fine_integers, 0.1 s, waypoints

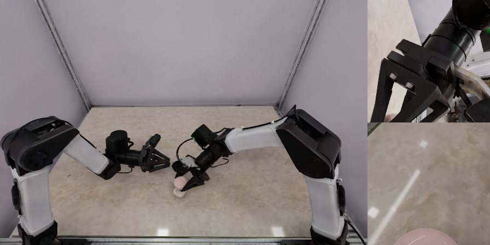R 208 6 59, -37 71 -60, 88 47 1, 49. L 256 63 116, -10 -99 -9, -23 -7 97, 34. Camera -153 -16 674, 75 2 -67, 1 -100 -2
20785,579,5949,-11719,-19640,-5948,4946,25588,6294,11592,16435,-2635,929,3371

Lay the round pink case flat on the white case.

20413,671,4092,-12120,-19786,-5824,652,25560,6245,11584,16462,-2610,933,3392
